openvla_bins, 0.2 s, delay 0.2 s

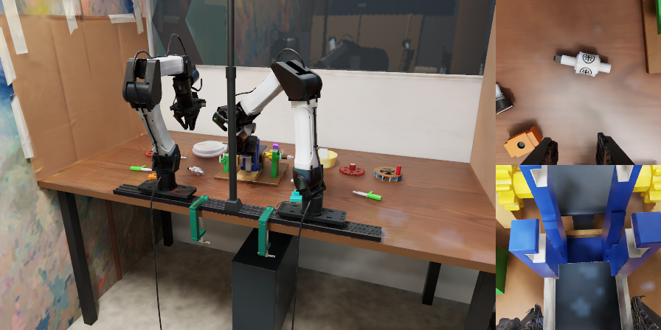R -4 -43 1383, 18 41 89, 96 13 -26, 44. L -223 -144 1391, 6 82 57, 90 20 -39, 26. Camera 575, 0 -93 -36

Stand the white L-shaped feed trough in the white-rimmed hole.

127 130 130 127 128 127 0 128 128 128 128 128 128 70
